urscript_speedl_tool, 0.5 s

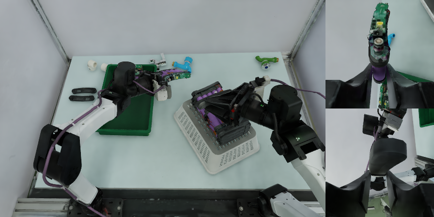R 102 588 389, -78 18 59, 8 98 -19, 25. L -48 728 610, 79 32 53, 4 83 -56, 21. Camera 963, -5 84 54, 100 6 0

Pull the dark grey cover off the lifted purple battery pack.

speedl(in_tool([0.001, 0.062, 0.101, 0.43, -0.26, -1.04]), a=5) # right
rq_move(255) # right
speedl(in_tool([-0.208, -0.006, -0.088, -0.12, 0.09, -1.16]), a=5) # left
rq_move(255) # left
